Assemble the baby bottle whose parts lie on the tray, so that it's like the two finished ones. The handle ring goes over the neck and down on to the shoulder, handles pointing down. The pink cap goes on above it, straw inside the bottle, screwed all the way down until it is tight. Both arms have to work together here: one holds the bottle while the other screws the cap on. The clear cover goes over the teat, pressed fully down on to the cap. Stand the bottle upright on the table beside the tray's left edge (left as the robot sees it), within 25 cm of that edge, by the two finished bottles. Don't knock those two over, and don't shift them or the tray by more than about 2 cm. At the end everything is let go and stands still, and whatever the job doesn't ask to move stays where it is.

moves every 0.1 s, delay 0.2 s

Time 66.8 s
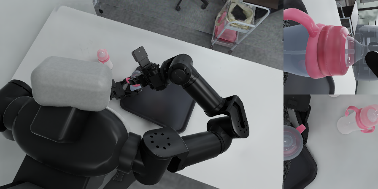C574 R493702333467586539582505558059e573652263 L499735335586529541543500410056e373692262

hold
R498505500
R496510501500499501490
R495513499
R498512498
R499510499e501500498
R499510500e501499498
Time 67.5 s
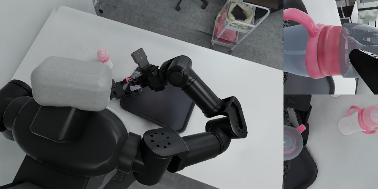C574 R492706333466586539581505558059e572653262 L499735335586529541543500410056e373692262

R500508499
R500504499
R501503499
R501503499
R501503499
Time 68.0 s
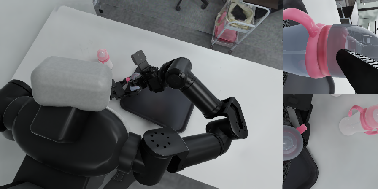C574 R492708333466585539581505559059e573653261 L499735335586529541543500410056e373692262

R501503499
R501503499
R501503499
R501503499
R501503499
R501503499
R501503499
R501503499
R501503499499500499527
R501502499499500499527
R505492494500500499525
R507478491500500500512
R519467485
R528463481
